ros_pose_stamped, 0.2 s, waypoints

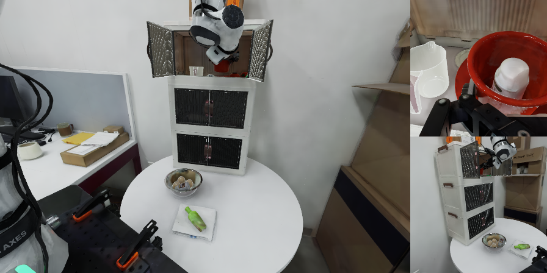R 852 22 643, 80 48 -37, 51 -86 -2, 80. Camera 15 -368 625, 80 46 -39, 50 -86 2
pose: {position: {x: 0.8522, y: 0.0218, z: 0.6435}, orientation: {x: -0.800, y: -0.215, z: -0.538, w: 0.154}}
gripper: {position: 0.0797}

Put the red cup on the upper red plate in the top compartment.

pose: {position: {x: 0.8929, y: 0.0254, z: 0.6142}, orientation: {x: -0.800, y: -0.217, z: -0.539, w: 0.145}}
gripper: {position: 0.0391}
